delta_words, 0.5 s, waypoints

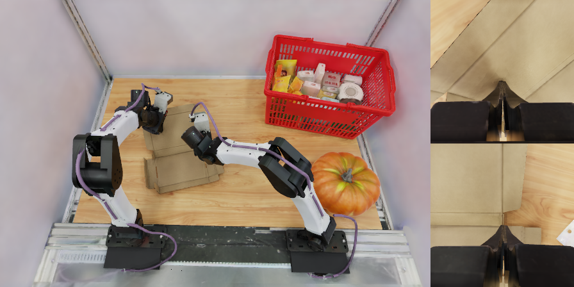R -69 903 519, -17 64 75, 98 0 22, 1. L -230 871 572, 30 82 48, 86 -1 -51, 0. Camera 952, -1 87 50, 100 2 0

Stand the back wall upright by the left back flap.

R right 1 up 1 away 2 tipleft 1 close 1 L right 1 down 30 away 30 tipaway 4 cw 2 tipright 2
